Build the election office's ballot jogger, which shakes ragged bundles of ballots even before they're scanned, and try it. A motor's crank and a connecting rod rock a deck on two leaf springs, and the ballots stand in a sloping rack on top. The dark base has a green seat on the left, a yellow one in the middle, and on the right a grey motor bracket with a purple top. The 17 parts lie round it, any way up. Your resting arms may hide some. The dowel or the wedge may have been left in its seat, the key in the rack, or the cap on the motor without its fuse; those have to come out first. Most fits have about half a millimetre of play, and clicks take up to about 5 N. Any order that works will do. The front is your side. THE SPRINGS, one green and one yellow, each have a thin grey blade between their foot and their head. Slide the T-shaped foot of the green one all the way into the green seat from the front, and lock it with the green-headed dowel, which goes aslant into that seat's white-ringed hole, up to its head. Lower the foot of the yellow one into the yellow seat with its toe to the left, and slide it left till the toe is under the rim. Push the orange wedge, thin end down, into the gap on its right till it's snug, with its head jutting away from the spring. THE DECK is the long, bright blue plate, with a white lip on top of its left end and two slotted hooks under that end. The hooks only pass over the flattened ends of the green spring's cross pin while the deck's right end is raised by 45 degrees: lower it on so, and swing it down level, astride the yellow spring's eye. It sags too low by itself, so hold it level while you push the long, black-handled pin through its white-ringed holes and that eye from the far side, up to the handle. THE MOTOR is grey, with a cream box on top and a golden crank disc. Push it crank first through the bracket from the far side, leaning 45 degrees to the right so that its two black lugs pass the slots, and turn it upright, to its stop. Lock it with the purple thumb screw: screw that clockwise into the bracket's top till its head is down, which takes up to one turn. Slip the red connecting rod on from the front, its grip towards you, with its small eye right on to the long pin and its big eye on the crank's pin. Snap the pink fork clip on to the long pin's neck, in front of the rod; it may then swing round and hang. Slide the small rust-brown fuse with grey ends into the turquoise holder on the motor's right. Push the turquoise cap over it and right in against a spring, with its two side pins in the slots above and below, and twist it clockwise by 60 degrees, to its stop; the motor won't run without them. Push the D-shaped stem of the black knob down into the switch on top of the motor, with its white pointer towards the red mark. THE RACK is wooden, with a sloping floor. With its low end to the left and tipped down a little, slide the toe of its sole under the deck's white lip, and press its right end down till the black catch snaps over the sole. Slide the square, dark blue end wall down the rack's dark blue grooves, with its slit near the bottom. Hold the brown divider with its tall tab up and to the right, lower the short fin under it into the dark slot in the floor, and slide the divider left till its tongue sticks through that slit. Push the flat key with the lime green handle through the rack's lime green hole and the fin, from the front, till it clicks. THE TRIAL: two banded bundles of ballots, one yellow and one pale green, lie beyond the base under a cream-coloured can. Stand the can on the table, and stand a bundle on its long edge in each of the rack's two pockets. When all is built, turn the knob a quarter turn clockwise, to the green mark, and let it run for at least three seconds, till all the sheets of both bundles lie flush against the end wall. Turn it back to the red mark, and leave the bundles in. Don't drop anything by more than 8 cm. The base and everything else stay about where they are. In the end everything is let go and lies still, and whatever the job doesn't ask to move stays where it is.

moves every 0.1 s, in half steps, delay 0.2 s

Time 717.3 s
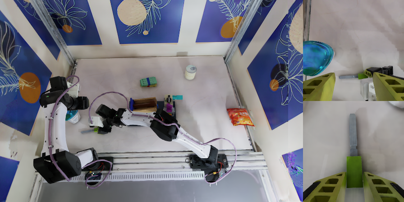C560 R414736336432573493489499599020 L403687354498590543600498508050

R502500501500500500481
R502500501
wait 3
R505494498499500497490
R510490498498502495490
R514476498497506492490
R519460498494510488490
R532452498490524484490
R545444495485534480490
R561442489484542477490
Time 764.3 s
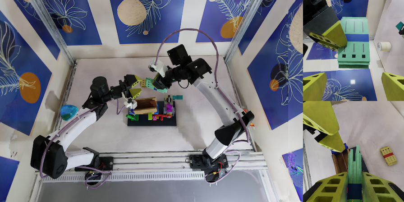C560 R497659365433570525537502593016 L485660364591510541491599496074

L494496488
L494496488
L495496491
L496496494
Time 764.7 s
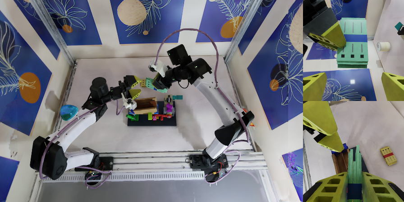C560 R497659365433570525537502593016 L484660363591510541491599496074

L497500496
hold
L500504500
hold
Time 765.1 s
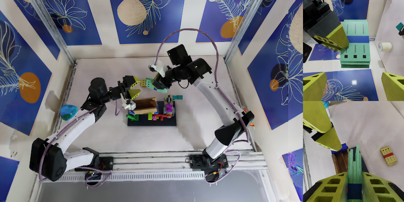C560 R497659365433570525537502593016 L484659362591509540491600498074

hold
hold
hold
R494514493497496492490 L488516501488498506500
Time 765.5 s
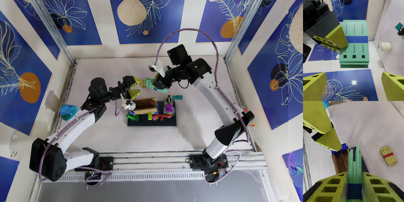C560 R497659365433571525537502593016 L484660362591509540491600498074

R489524486498490486490 L477532502480498510500
R468542474495482478490 L452542508468492511500
R449564467494472471490 L437540512464490511500
R453572473492476470490 L447526508470492508500
R453578473491474467490 L445516509471492506500
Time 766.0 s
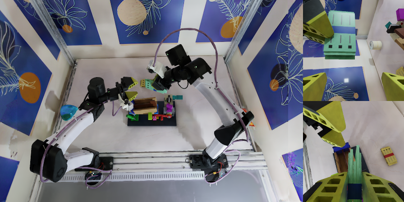C560 R495658362435573522532500595016 L478665364589518542486598486074

R451574472494474466490 L441508512471490504500
R452562475496474471490 L442498515475490501500
R449566471495474473490 L439502516473490501500
R450568474495474473490 L439508517470490499500
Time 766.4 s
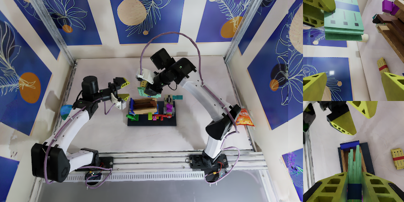C560 R486666358442581512519498598016 L467671367584529546485594469074

R454560480498478477490 L445510518472490498500
R460558486498482481490 L443516522469490496500
R471556491496488485490 L441518521466488493500
R479548497496492489490 L445512523470490493500
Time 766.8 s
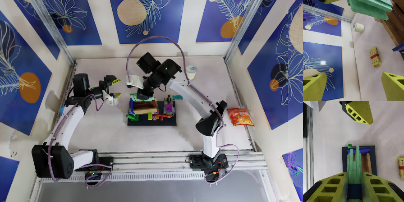C560 R478671354448585506506497600016 L456673370579535550488589456074

R488548503497494492490 L443514522469488490500
R492548507497496492490 L441514523468488487500
R494550508496498494490 L446512521471490486500
R497550507496500494490 L442514524470486484500
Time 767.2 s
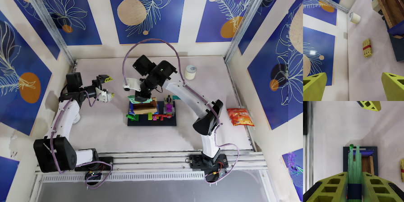C560 R476674353450587504503497600016 L445676374575541552495581442074

R497546505496500494490 L442514524469486481500
R499536506 L449512522473486483500
R497524507 L463510513475486484500
R497522507 L479508503475488484500
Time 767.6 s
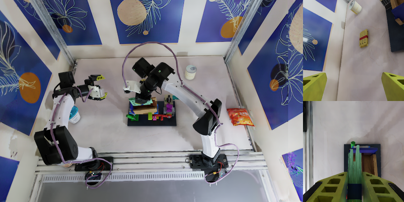C560 R476678353453588502502499600016 L434680379571545554506573432074

R497516505 L481508502473486483500
R497516505 L479512503471484482500
R497518505 L489520490462480482500
R497518505 L500528478454474480500
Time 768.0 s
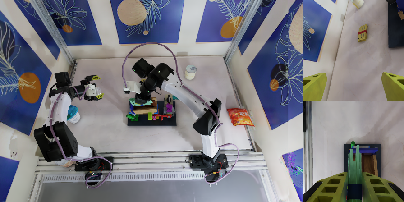C560 R476679353453588502502499600016 L429682379569547555514566426074

R498514504 L509536462450470480500
R498508504 L511544448445468481500
L514544442445466481500
L516544443446464483500
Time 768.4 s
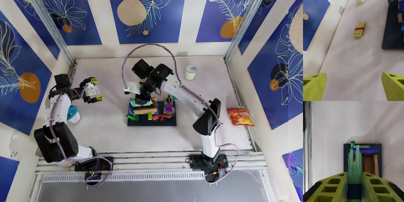C560 R476681353453588502502499600016 L427686376566551555528551418074

L519548442446464483500
L517546442446462483500
L513544444448462484500
L513542449452464484500
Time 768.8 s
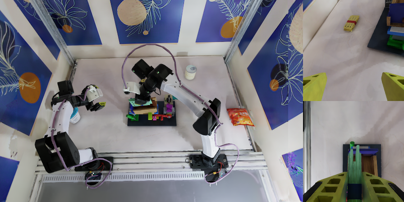C560 R476681354453588502502499600016 L429692368561559553544530415074

L511536459459470487500
L510532465467476491500
L509524471473480492500
L511522472477482493500
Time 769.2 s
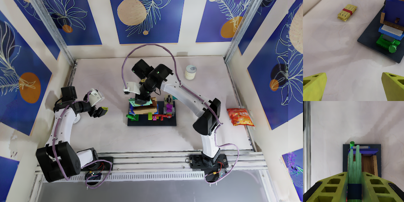C560 R476681354453588502502499600016 L430697361557565550558512419074

L510520474478486494500
L509518476480488495500
L510516478485492495500
L513516477486494496500
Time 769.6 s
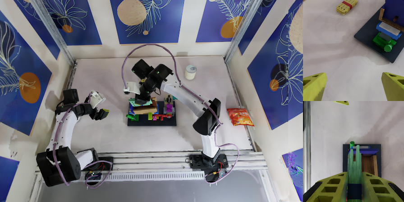C560 R476681354453588502502499600016 L431699358554568549564505423074

L514512480488496497500
L511508485490498498500
L507508490492498498500
L506508492492498498500
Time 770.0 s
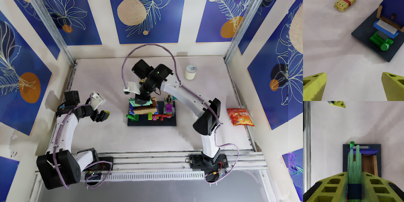C560 R476681354453588502502499600016 L432701356554569549566502424074

L506508492493498497500
L506506492493498497500
L505504494495500497500
L504502495
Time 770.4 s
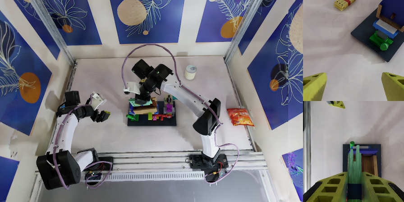C560 R476681354453588502502499600016 L432701355554569548566501425074

hold
hold
hold
hold
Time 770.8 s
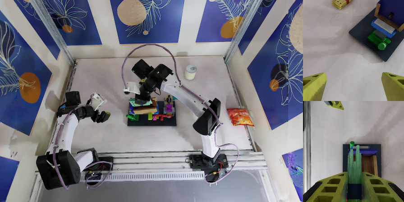C560 R476681354453588502502499600016 L433702355554570547566499425074

hold
R499502502
R501506503
R501508503499498502490
R503512504
R502510505
R500502509501498507490
R498496508503498508490
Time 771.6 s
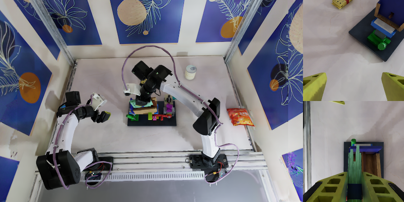C560 R477684353455590500501501600016 L433702354554570547566498425074

R497490507504498511490
R496488505504498511490
R496488505504498511490
R492486507504500511490
